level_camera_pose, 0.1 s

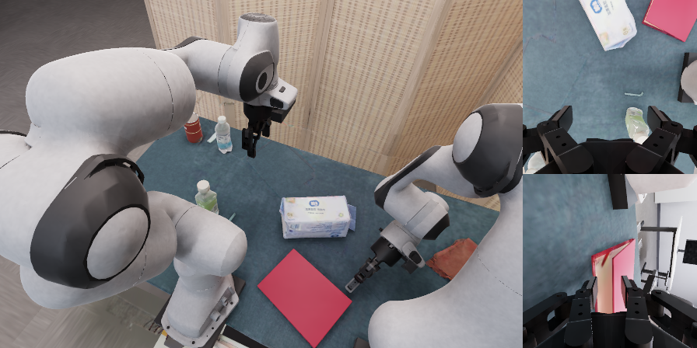R 257 844 291, -68 51 -52, -36 -86 -36, 28. L -7 576 580, 0 100 -4, -42 -4 -91, 85. Camera 892, 0 77 64, 100 0 0
R564711323432551448464414464028 L498644395500600496458496409085

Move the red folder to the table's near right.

R561713318432550447464413466028
